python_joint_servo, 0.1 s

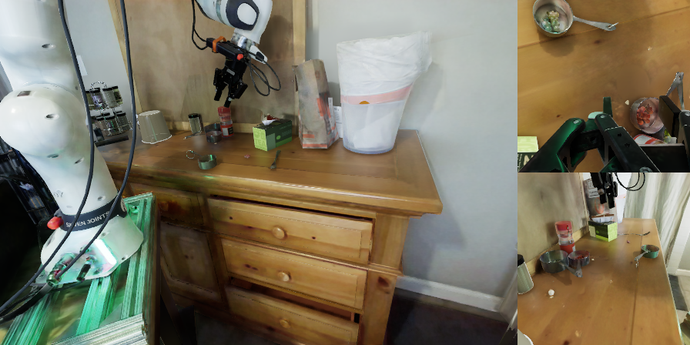R joints 10 11 22 -109 17 98 -6, 388 328 180, -49 14 -86, -44 81 38, 48. Camera 223 -579 347, 26 85 -45, 94 -33 -10
arm.servo_j([0.168, 0.194, 0.376, -1.906, 0.298, 1.710, -0.105])
arm.gripper.move(0.048)

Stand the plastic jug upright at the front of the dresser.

arm.servo_j([0.156, 0.134, 0.379, -2.055, 0.603, 1.683, 0.112])
